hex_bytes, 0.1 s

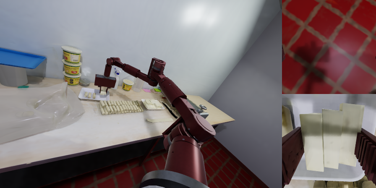R -195 483 783, -5 99 15, 93 0 36, 44. L -441 947 -298, -45 87 20, 43 1 90, 92. Base. Head -64 40. Camera 555, 16 44 88, 94 -33 0

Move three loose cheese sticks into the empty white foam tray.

7EF7E08108008008008AE80080080080080080001F800800800800800
